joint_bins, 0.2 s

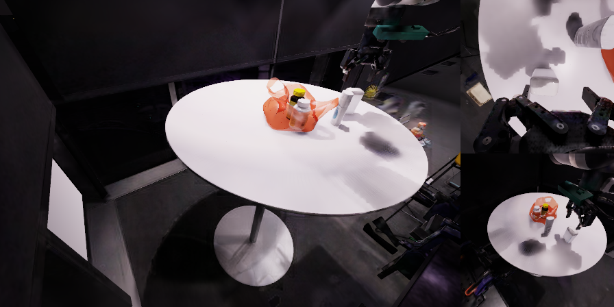R joints -20 35 -3 -97 2 129 12, 625 -257 130, -2 -2 -100, 55 84 -2, 88. Camera 294 520 332, 65 -44 -62, -54 -84 3

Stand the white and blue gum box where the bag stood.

127 129 128 129 128 128 127 255
